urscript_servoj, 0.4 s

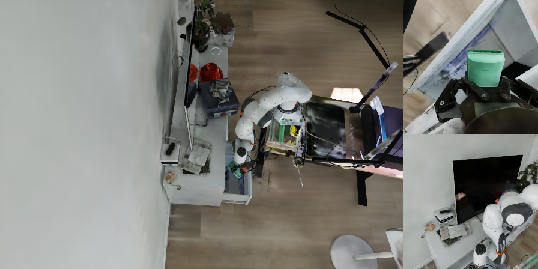R joints 51 78 -3 -102 -56 181 139, 240 373 303, 0 -2 -100, 54 84 -2, 74. Camera 308 1256 2320, 13 -49 -87, -97 -25 0
servoj([0.8816, 1.3648, -0.0453, -1.7748, -0.9735, 3.1612, 2.4281])
rq_move(39)

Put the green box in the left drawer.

servoj([0.8727, 1.5833, -0.0236, -1.5311, -0.9338, 3.1447, 2.3722])
rq_move(155)
